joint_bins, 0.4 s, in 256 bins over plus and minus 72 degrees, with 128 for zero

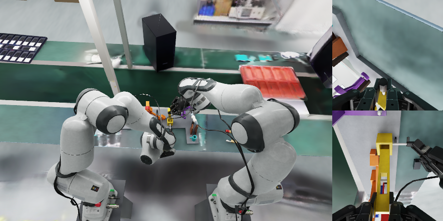R joints 4 14 21 -129 58 143 63, 487 -19 188, -3 62 -79, -100 -6 0, 23. L joints -18 32 -28 -141 153 128 -24, 403 -28 39, 73 -36 -58, -6 82 -58, 15. Camera -132 6 1185, 53 0 -85, 4 -100 2

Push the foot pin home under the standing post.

128 128 128 128 128 128 128 1 128 128 128 128 128 128 128 0
